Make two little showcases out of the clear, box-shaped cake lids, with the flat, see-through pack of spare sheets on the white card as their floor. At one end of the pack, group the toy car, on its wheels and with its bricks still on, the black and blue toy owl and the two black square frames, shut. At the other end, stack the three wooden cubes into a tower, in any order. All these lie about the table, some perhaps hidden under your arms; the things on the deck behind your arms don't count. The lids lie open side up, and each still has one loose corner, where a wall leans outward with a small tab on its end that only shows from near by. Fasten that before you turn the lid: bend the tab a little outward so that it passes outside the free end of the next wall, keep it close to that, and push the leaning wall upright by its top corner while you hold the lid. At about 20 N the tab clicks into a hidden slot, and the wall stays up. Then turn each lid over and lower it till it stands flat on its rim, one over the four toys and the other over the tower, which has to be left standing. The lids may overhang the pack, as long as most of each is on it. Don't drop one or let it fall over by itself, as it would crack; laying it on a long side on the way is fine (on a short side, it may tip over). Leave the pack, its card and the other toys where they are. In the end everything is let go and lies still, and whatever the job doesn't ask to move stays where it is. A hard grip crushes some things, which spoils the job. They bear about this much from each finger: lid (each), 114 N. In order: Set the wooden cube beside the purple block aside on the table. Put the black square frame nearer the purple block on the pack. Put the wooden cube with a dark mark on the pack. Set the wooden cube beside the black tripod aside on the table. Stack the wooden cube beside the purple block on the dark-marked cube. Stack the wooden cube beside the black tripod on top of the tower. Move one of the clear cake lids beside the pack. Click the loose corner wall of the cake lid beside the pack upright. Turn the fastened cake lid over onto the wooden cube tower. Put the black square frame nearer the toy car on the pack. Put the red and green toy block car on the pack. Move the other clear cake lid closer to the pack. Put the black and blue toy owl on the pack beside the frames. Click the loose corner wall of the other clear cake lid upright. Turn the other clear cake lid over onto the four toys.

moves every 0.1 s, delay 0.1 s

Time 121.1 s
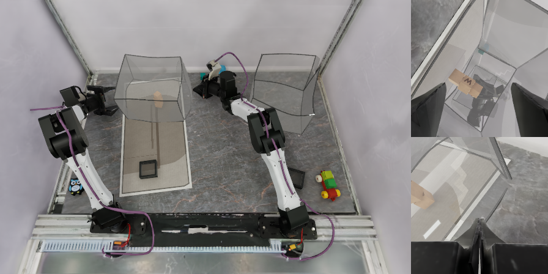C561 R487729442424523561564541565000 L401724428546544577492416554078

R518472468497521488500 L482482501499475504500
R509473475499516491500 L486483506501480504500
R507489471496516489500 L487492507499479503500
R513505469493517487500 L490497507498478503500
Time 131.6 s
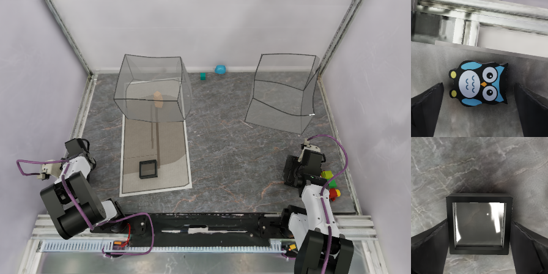C561 R587739339519582555595499468068 L373737330432572488484501599084

R499502497
R498503492496500501490
R496505486493500502490
R497494486494502502490
R499482487494504502490
R496469493496507501490
R494456503501510500490
R482459512504507499490
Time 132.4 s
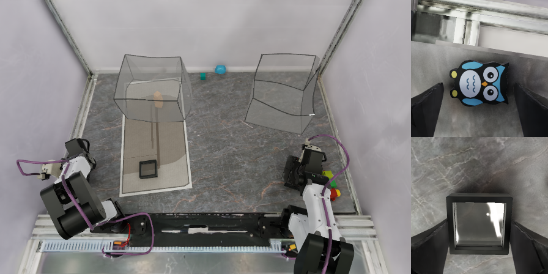C561 R586736337519584551594500466068 L373737329432572488484501599084

R472469513504504499490
R465480511503502499490
R478486506502504499490
R480485509503505499490
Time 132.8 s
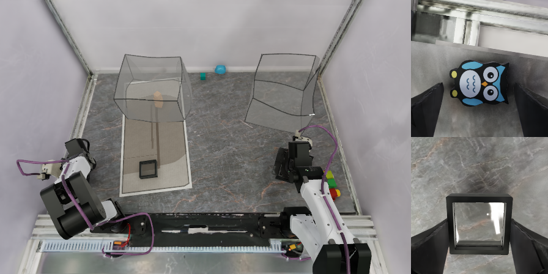C561 R575729341516583554596501471068 L373737329432572488484501599084

R477485511503504499490
R466483515504500499490
R472484514504500500490
R474484515504502500490
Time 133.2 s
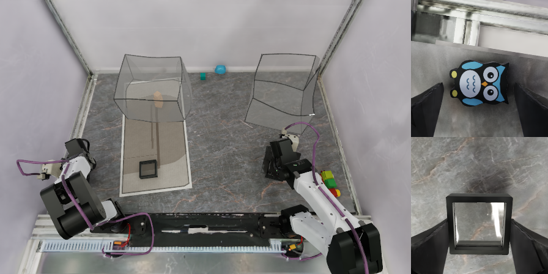C561 R565729343514584553597500475068 L373737329432572488484501599084

R472484516505502500490
R462483519505500499490
R470484516505500500490
R472484517505501500490
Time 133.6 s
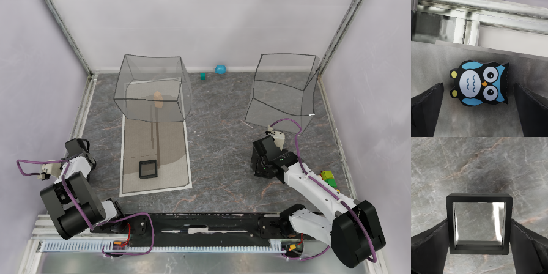C561 R554729345511584553598499480068 L373737329432572488484501599084

R470483518506501500490
R461484519505499499490
R470485516505500500490
R471485517505501500490
